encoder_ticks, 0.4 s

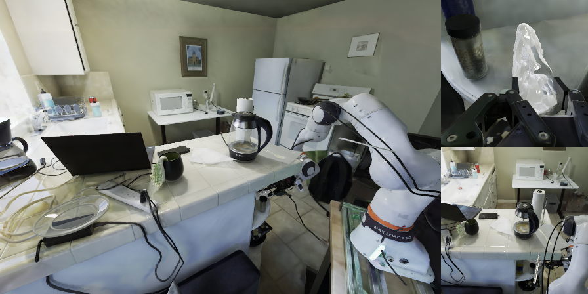R joints -46 58 -6 -109 84 111 14, 459 -256 48, 67 59 -45, 66 -75 -1, 46. Camera 269 674 771, 46 -79 -42, -86 -51 1
1526,2710,1980,803,3004,3309,2209,46

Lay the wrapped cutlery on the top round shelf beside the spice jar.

1531,2741,1986,828,3011,3318,2201,5
